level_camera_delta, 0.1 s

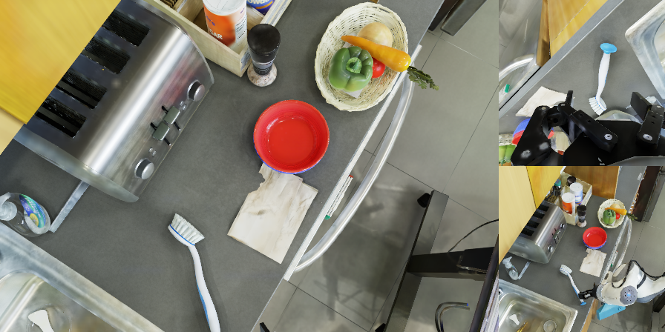R -24 736 -110, -32 83 46, -94 -22 -27, 86. Camera 843, 0 98 22, 100 0 0

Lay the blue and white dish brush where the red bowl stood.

R499495503502500500501
